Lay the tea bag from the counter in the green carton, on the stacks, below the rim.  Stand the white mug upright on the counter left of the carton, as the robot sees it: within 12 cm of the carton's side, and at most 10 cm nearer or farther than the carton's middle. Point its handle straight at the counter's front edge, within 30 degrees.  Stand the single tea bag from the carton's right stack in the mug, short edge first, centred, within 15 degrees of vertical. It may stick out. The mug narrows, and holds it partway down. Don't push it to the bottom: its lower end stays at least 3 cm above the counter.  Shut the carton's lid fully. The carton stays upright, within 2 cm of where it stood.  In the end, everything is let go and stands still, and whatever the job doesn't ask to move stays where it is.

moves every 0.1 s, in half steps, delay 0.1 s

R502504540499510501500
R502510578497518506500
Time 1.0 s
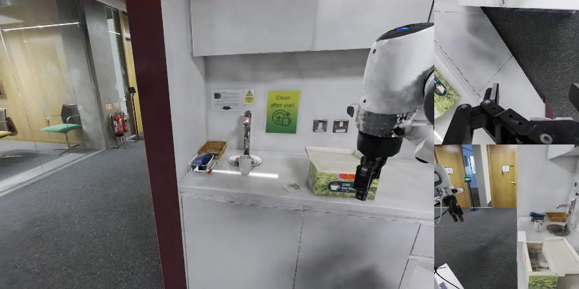C518 R590570362517596521428527436087e674518280

R503516633498532509500
R505520672496540510500
R506524695493546510500
R500522704492548509500
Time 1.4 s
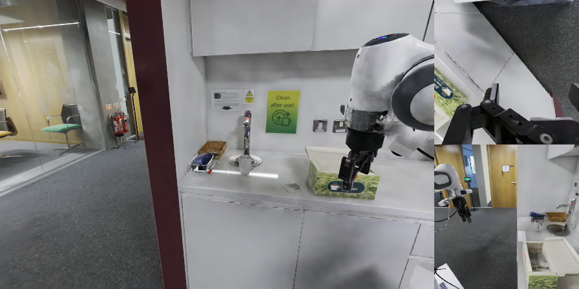C518 R591573381514598517417521448087e667513286

R498518707492548509500
R495516707492548509500
R495514707493548507500
R496514708495548509500
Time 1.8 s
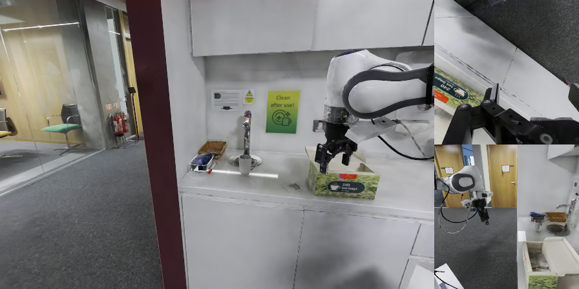C518 R592577408511599510406514468087e653505303

R497514711495548509500
R497516711495548509500
R497516711493548510500
R495516713493548510500
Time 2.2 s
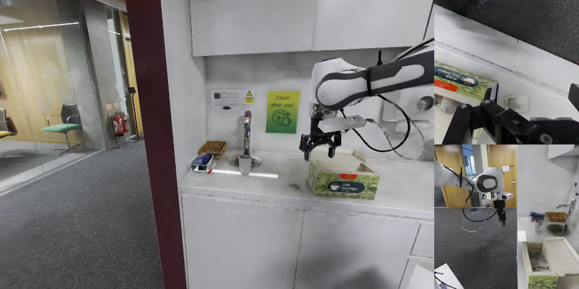C518 R593580436508600505401508490087e643503326

R492516713493548513500
R489518710492548515500
R490514680491542513500
R490510653492536512500
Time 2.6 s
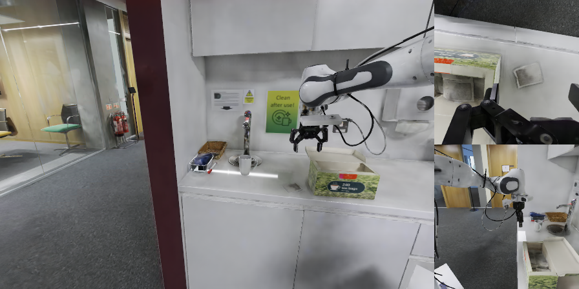C518 R594584464504600503401503512087e636508349

R489502601492524509500
R487492559495514506500
R488486527496508504500
R491482510497506506500
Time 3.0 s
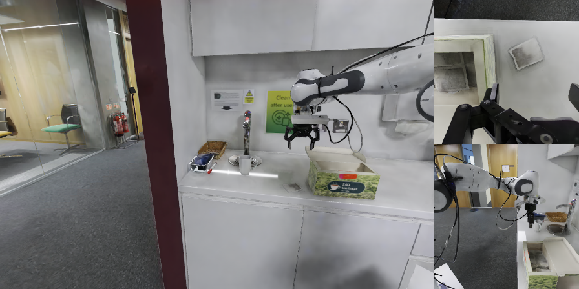C518 R593587476502600501402502521087e632515362

R494482503497504506500
R496486499497504503500
R500490500
hold
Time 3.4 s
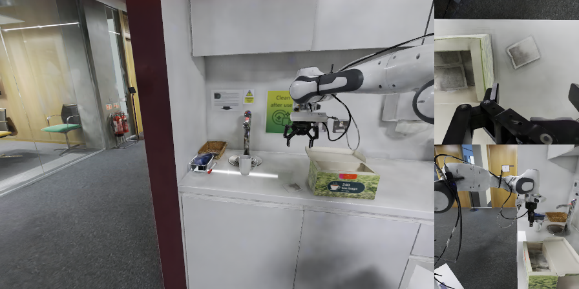C518 R592584476501600500402501522087e632515363

hold
R501504501
R501504501
hold
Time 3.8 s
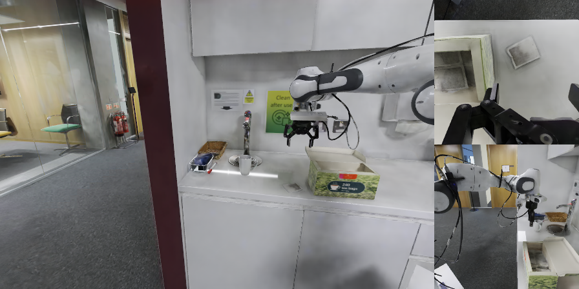C518 R592584477500600500403501523087e632516364

hold
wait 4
R499514499501518501489
R500530500501538501489
R500550500501562501492
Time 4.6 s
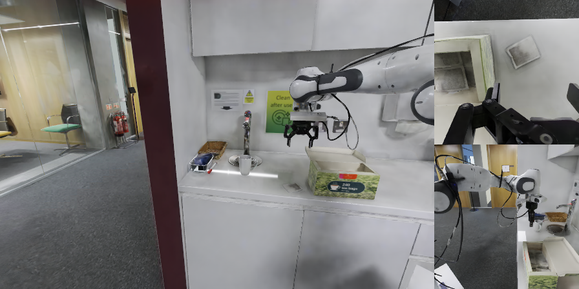C518 R592585477500600499404500529076e632516364

R501568501501578501500
R503580503503588500500
R501582501501592499500
R500580500501592499500
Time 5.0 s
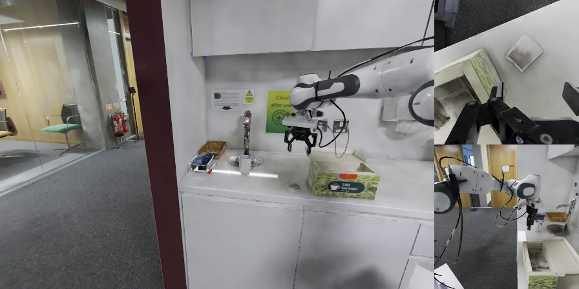C518 R593594477500600499424501566076e631517365

R500576500503594500500
R500578500503588500500
R501582499504584498500
R501614499504558498500
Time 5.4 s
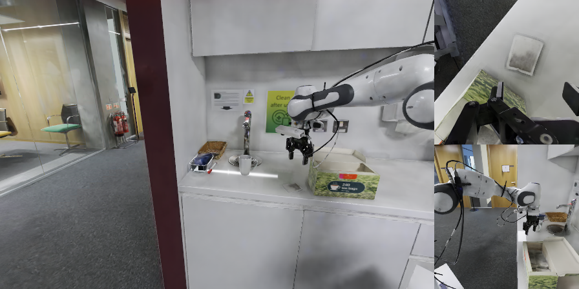C518 R592605478500600498461502592076e630518367

R500644497503534500500
R501646496503516500500
R501636496503508500500
R503600497
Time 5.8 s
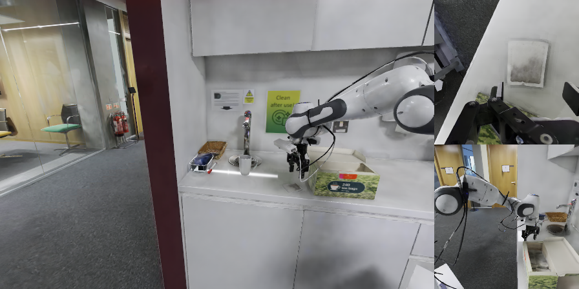C518 R592625478500600498475502597076e628521370

R500570497
R500544497
R498530496
R500518494
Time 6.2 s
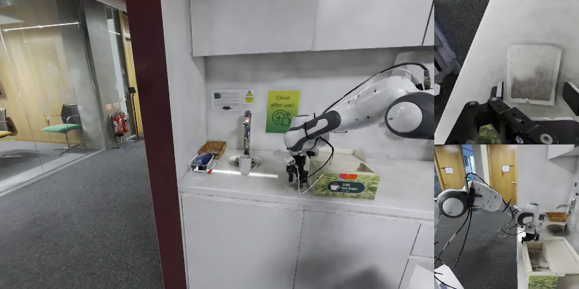C518 R592635478500600498475502597076e627524373

R500512494
R500508494
R501506496
R501504496
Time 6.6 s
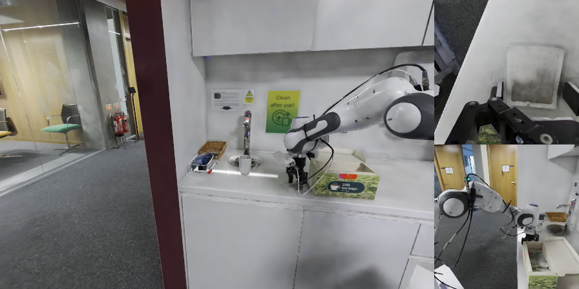C518 R592636478500600499476501597076e626524373

R500504494
R500500494
R500498494
R501494496
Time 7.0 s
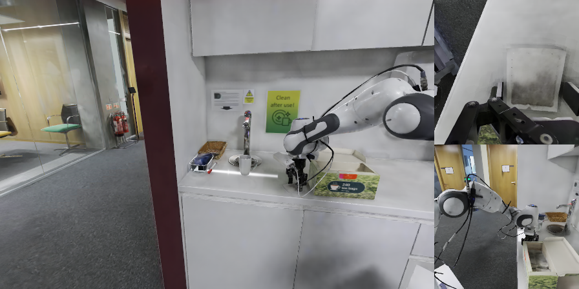C518 R592637478500600500475500597076e626524373

R503494494
R503494497
R501496499
hold
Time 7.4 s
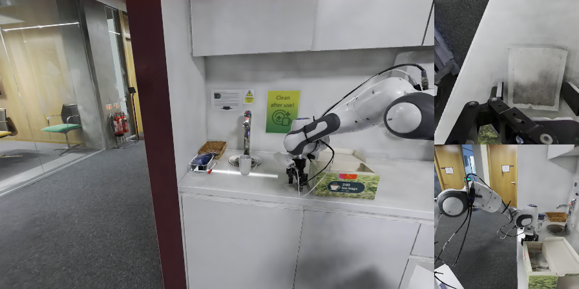C518 R592636477500600500476500597076e626524372

hold
hold
hold
R500500500500500500460
R500500500500500500460
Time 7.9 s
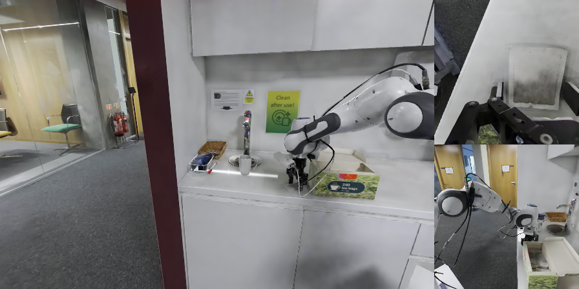C518 R592636477500600500476500597073e626524372

R500500500500500500460
R500502500500500500460
R500506500500500500460
R500506500500500500460
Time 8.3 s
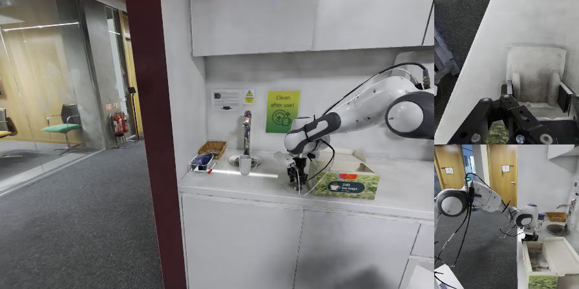C518 R592635477500600500476500597055e626523372

R500506500500500500460
R500506500
R500506500
R500506500
R500506500
R500506500
R500506500
R500506500
R500506500
R497466500
R497426500
R494370500500478500490
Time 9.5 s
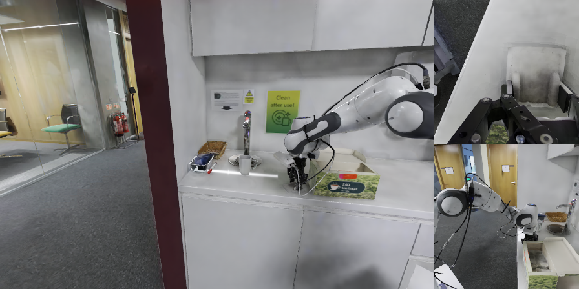C518 R592634478500600501476499597055e626522371

R496322499499456499490
R501294499499434499490
R510288498499420499490
R551326495500412497490
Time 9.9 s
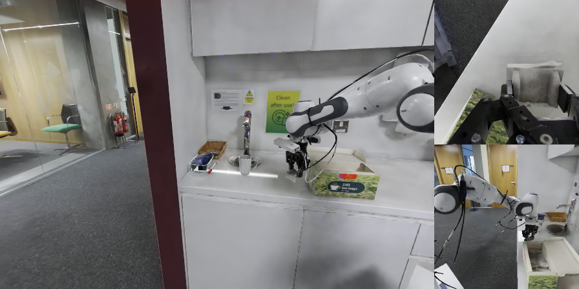C518 R590610477498600500453499588055e629518366

R590366493500408494490
R640422490500406494490
R672460484498406493490
R686490478498406493490
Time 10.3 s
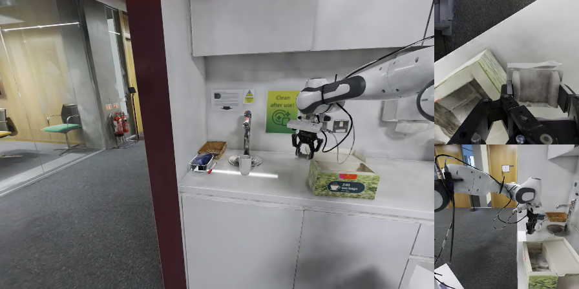C518 R605594477497600501419497559055e635513360

R685506469498406493490
R644546470501428493490
R604582476503450494490
R556598483503470494490
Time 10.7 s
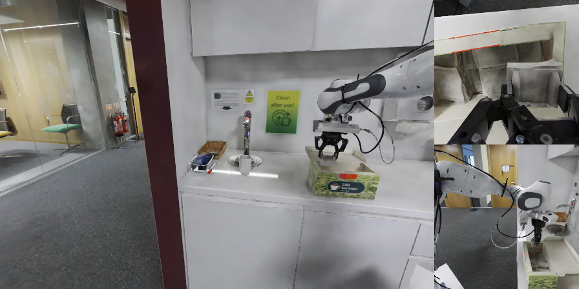C518 R629600474498600499403498526055e641511358

R527600492503482494490
R515572511503488494490
R514548529504492496490
R513526539504494496490
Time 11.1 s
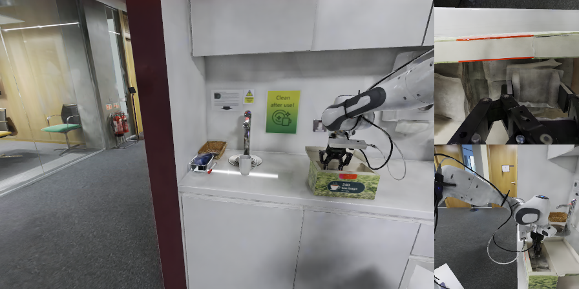C518 R631614472498600499402498521055e642511359

R513516542501494496490
R514514535501494496490
R514514532500494497490
R514512526498496496490
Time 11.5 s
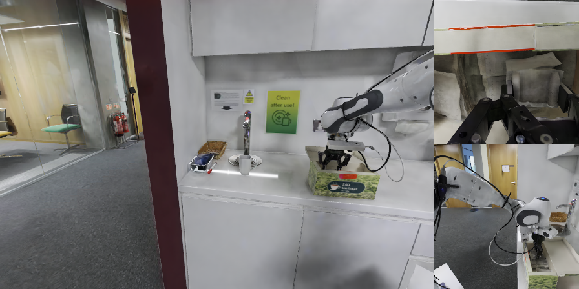C518 R631615474498600500402498520055e641512360

R514510523498496496490
R511502524
R511492526
R511490524
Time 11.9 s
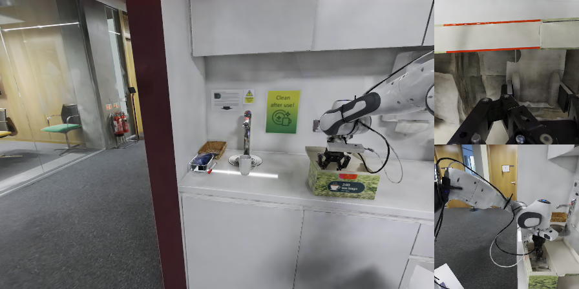C518 R632617475499600499402499520055e641513362

R511492515
R507496504
R504500496
R501500493
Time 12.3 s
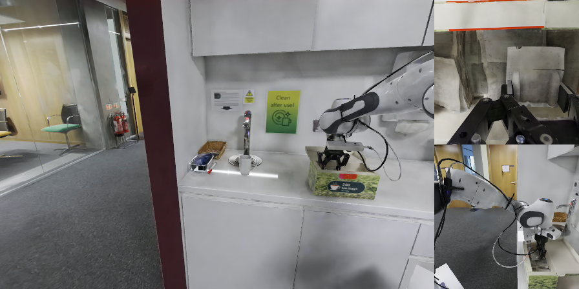C518 R633616478500600500402500518055e641514364

R500500494
R498498496
R498498496
hold
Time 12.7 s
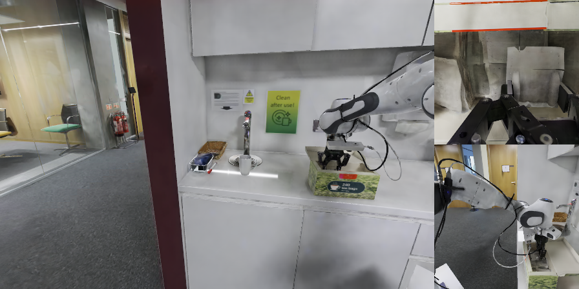C518 R633616478500600500402500518055e641514364

hold
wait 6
R499500499500500500517
R499500499500500500517
R500500497500500500517
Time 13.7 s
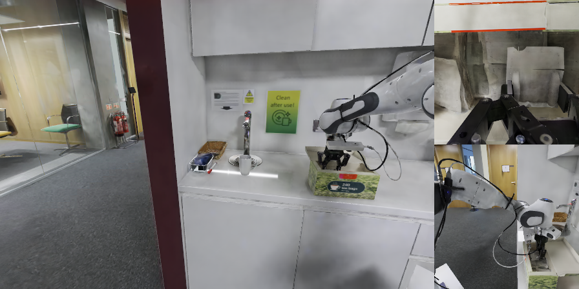C518 R633616478500600499402500518061e641514364

R500500497500500500511
hold
hold
hold
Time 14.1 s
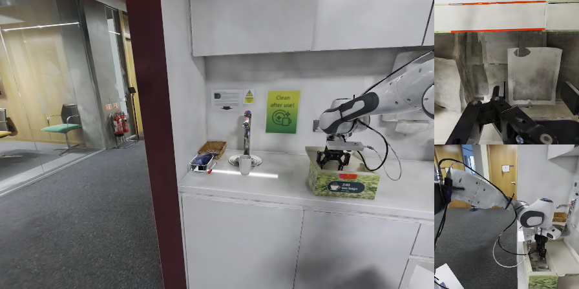C518 R633617477500600499402500518072e641514363

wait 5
R500460497
R500422500
R479382508504496501500
R458354519509492502500
R408390538517482502500
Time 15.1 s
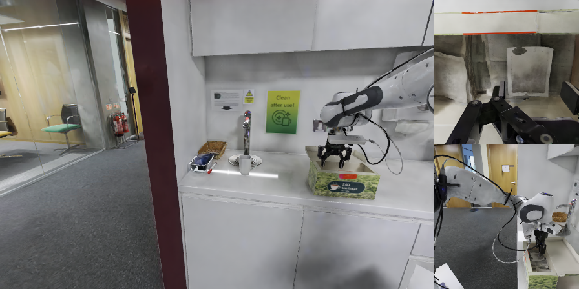C518 R631604477499600501401499517072e641512360

R368436553521472503500
R340484562524464503500
R329512574527462503500
R330522585530460503500
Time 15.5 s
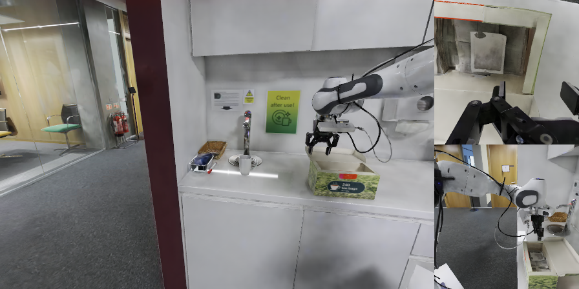C518 R610594481496599512400496502072e638511358

R333524591531460504500
R331522595531460504500
R331518595531460504500
R329516595531462504500
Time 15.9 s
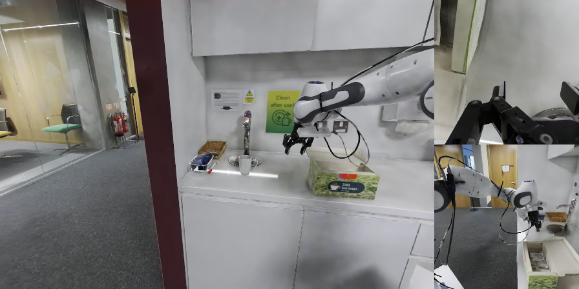C518 R585596490491596525402495482072e632515363

R327516597531462504500
R324516597533460506500
R323518598531460507500
R346518592527466506500
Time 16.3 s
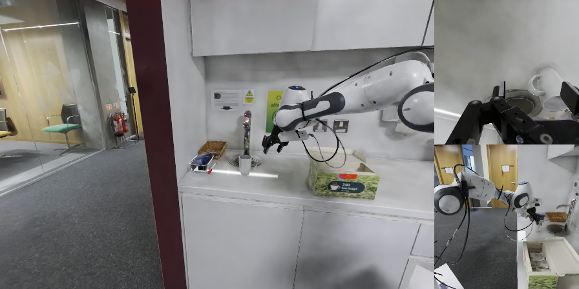C518 R559596498483591537407497463072e625522369

R368518585523472505500
R415514569519480503500
R450510555511488502500
R478508542509494502500
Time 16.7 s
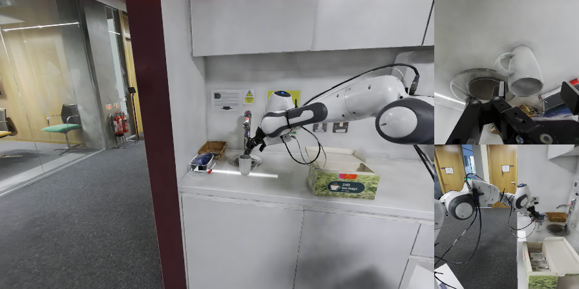C518 R544598505477588541412499453072e620529375

R487504535506496503500
R491506527
R493508526
R494510522
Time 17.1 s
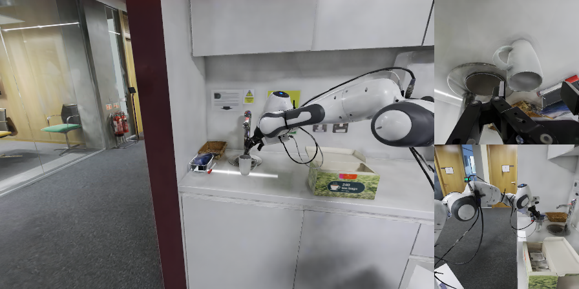C518 R543597507476587543412500452072e619532377

R495510517
R498506511
R499500504
hold
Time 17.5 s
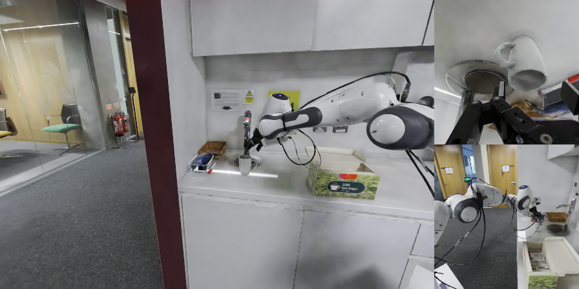C518 R543599509476587544413500451072e618534379

R500496494
R501496493
R500498492
R500500492
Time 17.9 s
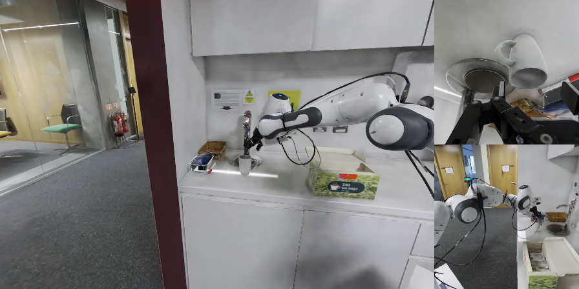C518 R542599510475586544413500451072e618534379

R501500493
R501500493
R503500494
R503500494
R503500494
R503500494
R503500494
R503500494
R503500494
R503500494
R503500497
hold
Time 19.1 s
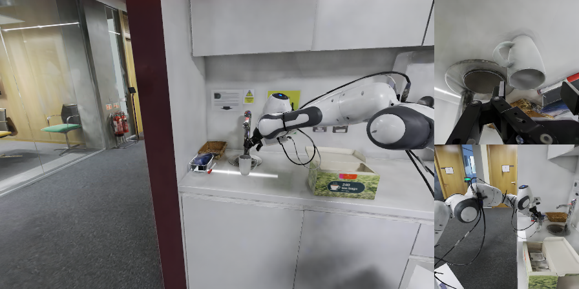C518 R543599509475587543413499451072e618534379

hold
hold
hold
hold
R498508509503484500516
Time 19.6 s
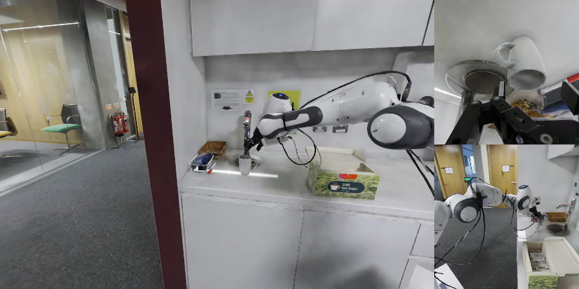C518 R543599509475587543413499451072e619533379

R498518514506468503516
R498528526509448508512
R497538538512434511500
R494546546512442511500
